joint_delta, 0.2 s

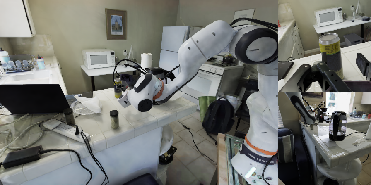R joints 29 23 -16 -112 -111 124 -28, 752 15 719, 78 -63 -8, -63 -76 -19, 56. Camera 263 686 1044, 44 -80 -42, -87 -50 3

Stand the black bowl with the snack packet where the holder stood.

R534370526334535454643488
